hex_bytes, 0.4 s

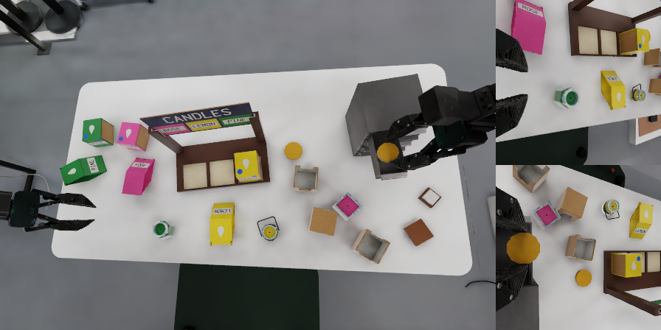R 208 635 180, -50 87 -5, -9 1 100, 40. L -516 704 65, 64 77 0, 0 0 -100, 30. Camera 861, -15 96 24, 99 15 0

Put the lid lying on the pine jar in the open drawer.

7AA80980381380B7E1FFF800800800800800800AEC
